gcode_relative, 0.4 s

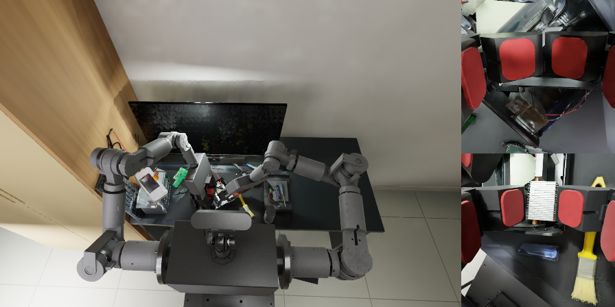R 390 16 68, 11 41 -91, 49 -81 -31, 11. L 371 102 51, -17 -22 -96, -96 24 12, 0. Camera -176 -44 1320, 56 4 -83, 4 -100 -2

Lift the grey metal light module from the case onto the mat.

T1 G91 G1 X0.0 Y1.9 Z24.9 A0.0 B0.0 C0.0 S0.2
T2 G91 G1 X-0.1 Y-0.7 Z-0.4 A-0.4 B0.1 C0.2 S0.0
